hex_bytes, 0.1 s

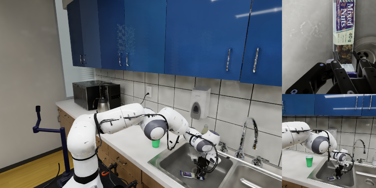R 398 792 872, -20 98 4, 19 0 98, 27. Camera 675, 0 23 97, 100 0 0

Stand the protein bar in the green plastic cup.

800800800800800800FFC
